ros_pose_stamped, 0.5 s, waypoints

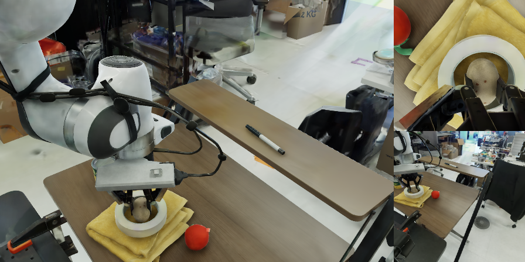R 511 105 51, 0 0 -100, -83 55 0, 30. Camera 252 -408 638, 52 64 -56, 78 -63 0
pose: {position: {x: 0.5108, y: 0.1052, z: 0.0515}, orientation: {x: -0.472, y: 0.882, z: -0.002, w: 0.001}}
gripper: {position: 0.0304}

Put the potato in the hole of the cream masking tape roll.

pose: {position: {x: 0.5108, y: 0.1052, z: 0.0535}, orientation: {x: -0.470, y: 0.882, z: -0.001, w: 0.001}}
gripper: {position: 0.0000}
